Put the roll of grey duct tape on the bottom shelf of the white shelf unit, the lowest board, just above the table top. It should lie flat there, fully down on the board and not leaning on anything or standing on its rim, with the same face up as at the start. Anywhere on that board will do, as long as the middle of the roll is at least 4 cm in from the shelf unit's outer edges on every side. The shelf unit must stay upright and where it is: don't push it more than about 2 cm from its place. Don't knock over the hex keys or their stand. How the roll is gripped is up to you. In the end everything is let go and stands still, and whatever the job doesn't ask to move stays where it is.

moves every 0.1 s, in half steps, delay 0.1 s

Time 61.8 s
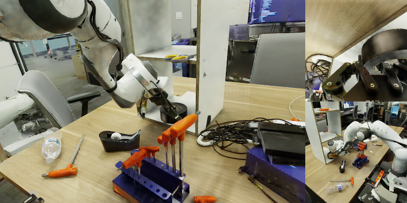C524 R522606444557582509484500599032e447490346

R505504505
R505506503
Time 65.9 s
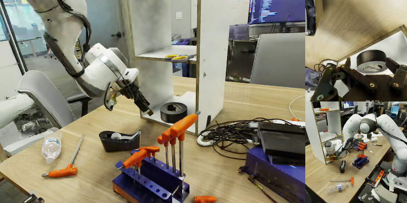C524 R492595441555583511481499598083e434471343

R505478470
R503480477
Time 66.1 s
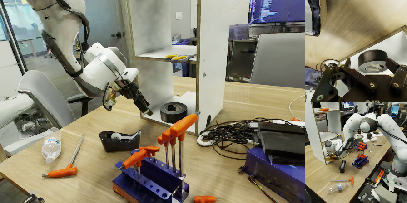C524 R492594440555583511481500598083e434470342

R499488486
R494494493
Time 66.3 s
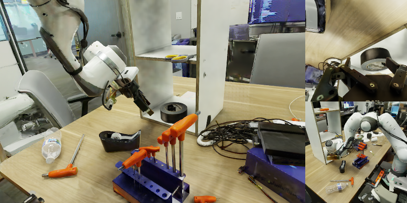C524 R492592438556582510482500598083e434468341

R496500499
R498504502
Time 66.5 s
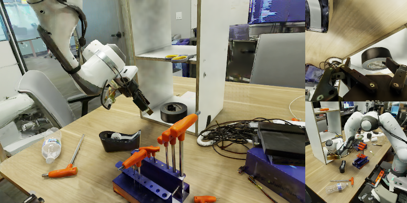C524 R492591437556582510482500598083e433467340

R501504504
R503504505
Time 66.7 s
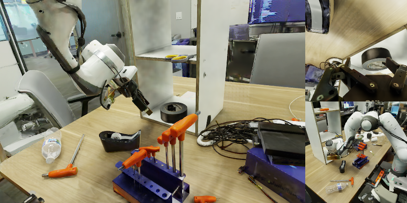C524 R492591437556582510482500598083e433467340

R503504505
R503504505
R503504505
R503504505
R503504505
R503504505
R503504505
R503502505
R501502506
hold
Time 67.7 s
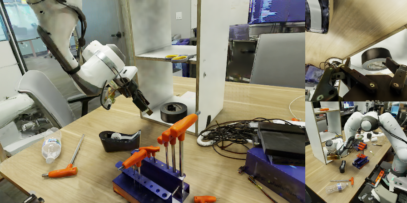C524 R492591437556582510482500598083e433467340

hold
hold
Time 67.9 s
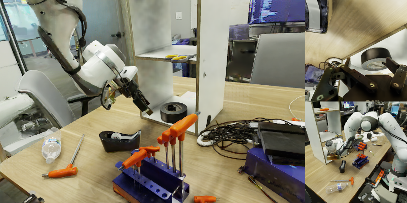C524 R492592437556582510482500598083e433467340

hold
hold
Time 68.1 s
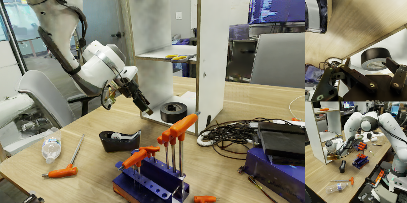C524 R492592437556582510482500598083e433468341

hold
hold
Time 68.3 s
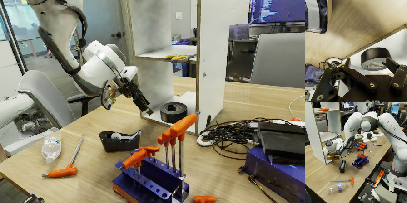C524 R492592437556582510482500598083e433468341

hold
hold
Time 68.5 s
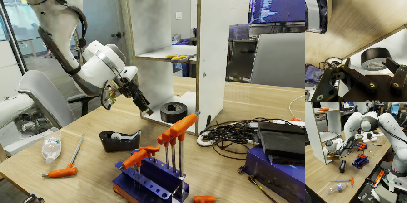C524 R492592437556582510482500598083e433468341

hold
hold
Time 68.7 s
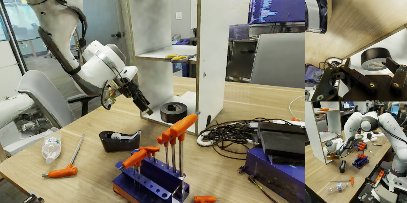C524 R492592437556582510482500598083e433468341

hold
hold
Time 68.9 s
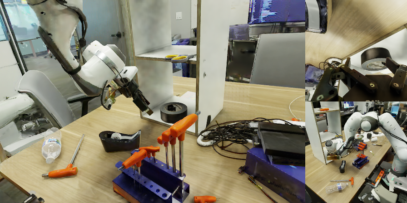C524 R492592437556582510482500598083e433468341

hold
hold
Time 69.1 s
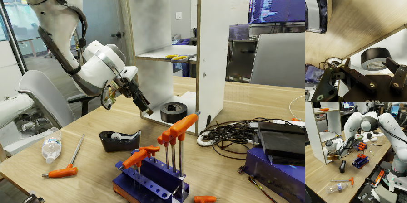C524 R492592437556582510482500598083e433468341

done
